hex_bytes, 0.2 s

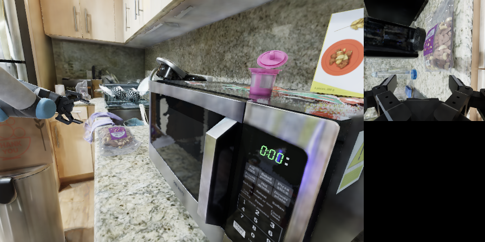R -423 202 768, 92 36 13, -33 92 -20, 85. Camera 322, 2 27 96, 100 -6 0

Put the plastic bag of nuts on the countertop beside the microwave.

8007FA7FC800800800000
